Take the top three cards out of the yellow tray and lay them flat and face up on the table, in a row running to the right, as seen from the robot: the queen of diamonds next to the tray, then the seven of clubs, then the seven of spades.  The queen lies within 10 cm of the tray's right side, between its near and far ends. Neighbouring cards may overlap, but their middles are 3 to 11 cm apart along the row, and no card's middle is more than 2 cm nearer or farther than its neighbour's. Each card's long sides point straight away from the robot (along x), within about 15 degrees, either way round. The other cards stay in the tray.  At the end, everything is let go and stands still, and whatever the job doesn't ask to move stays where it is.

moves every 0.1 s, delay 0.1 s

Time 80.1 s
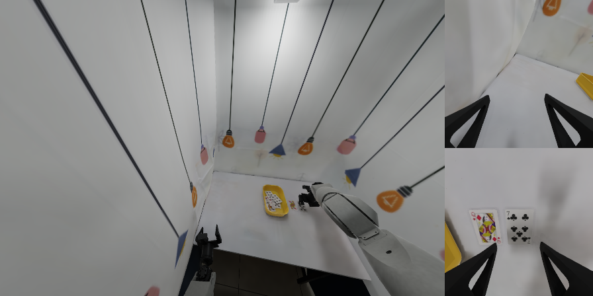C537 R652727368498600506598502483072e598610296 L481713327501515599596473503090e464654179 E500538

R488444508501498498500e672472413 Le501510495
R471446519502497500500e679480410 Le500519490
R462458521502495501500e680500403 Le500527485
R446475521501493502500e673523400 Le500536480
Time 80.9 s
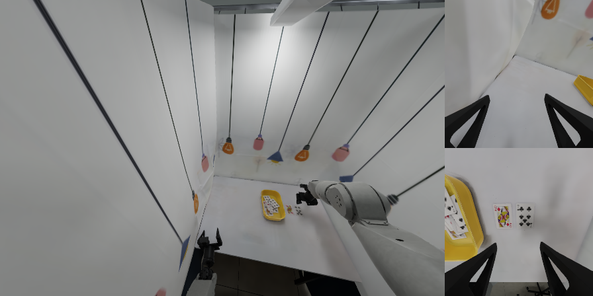C537 R647725369500600504599501483072e601597302 L482727328501515599596472503090e464656187 E500538

R423498531503491501500e637587408 L501505499e501562464
R432495531503492501500e632590408 L501503500e501562464
R427491535504491501500e621594412 L501504500e501561466
R435485534504491500500e615591413 L499509496e501555469
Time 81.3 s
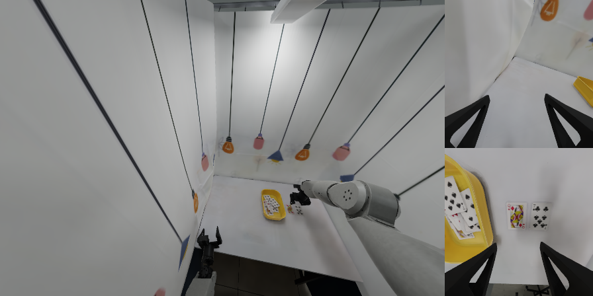C537 R636727369498600502599502486072e606592302 L482723329501514599596472502090e464655186 E500538

R445477535505492500500e607588415 L500506496e499548471
R439472542506491500500e592589422 Le498545473
R446472542507492499500e584588426 L501495502e498545475
R441474543507492499500e570590434 L501496502e498544475
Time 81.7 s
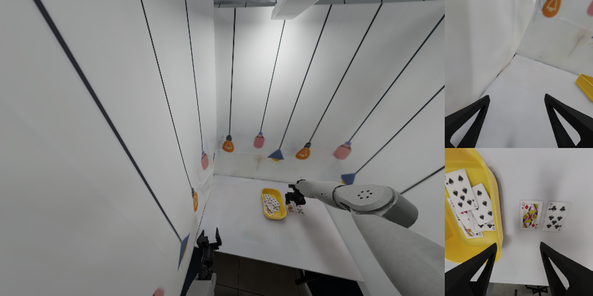C537 R627726370497600501599503490072e613591299 L481724328501515599596473503090e465655185 E500538

R436476543507492499500e556590442 Le498544475
R445479537506493498500e550587447 Le497544475
R442481538506493498500e538584456 L499502499e496544476
R440482538506493498500e528579466 Le496544476
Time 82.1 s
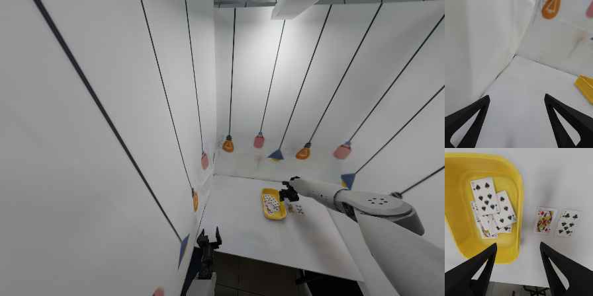C537 R618724375496600502600504494072e618595295 L482723328501515599596472503090e465656184 E500538

R442484535505494498500e521573473 Le496544477
R443492531504494499500e513568481 L500502500e496544478
R450500523503495500500e509562486 Le497543478
R466507512501497500500e512553488 L500503500e497541480
